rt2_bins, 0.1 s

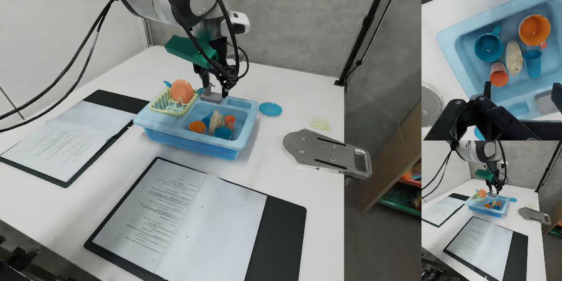R 755 -158 222, 13 -2 -99, 33 95 3, 72. Camera 223 -369 559, 67 29 -69, 39 -92 0

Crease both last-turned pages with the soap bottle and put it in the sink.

0 128 128 127 128 128 128 23
